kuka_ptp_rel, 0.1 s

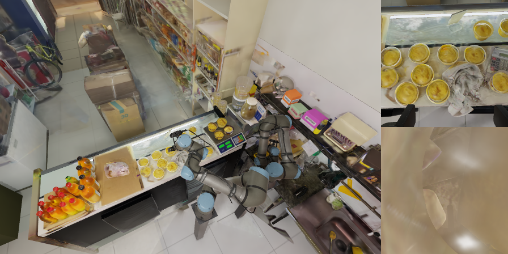R joints -112 -157 -144 74 76 15, 329 -658 -112, 52 -50 -69, -69 -72 0, 7. L joints -46 -54 -111 -85 73 40, 373 364 425, 48 1 -88, 1 -100 -1, 88. Camera -321 567 1529, 58 -26 -77, -41 -91 0

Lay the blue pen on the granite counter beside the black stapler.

R: PTP_REL {A1 0.46, A2 0.53, A3 -0.75, A4 0.14, A5 -0.31, A6 0.35}
R: GRIP(0.0)
